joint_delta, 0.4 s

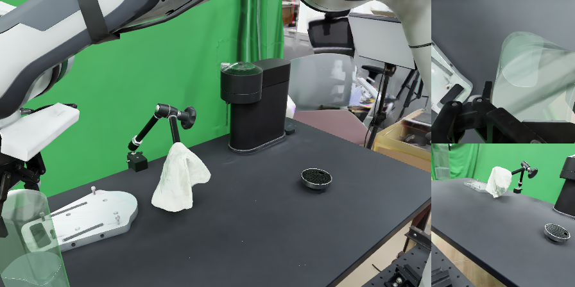R joints 28 31 22 -89 -12 118 6, 475 494 228, -1 -2 -100, -72 69 -1, 78. Camera -80 487 596, 73 -51 -46, -57 -82 0

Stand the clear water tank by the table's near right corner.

R502505500512500503503460
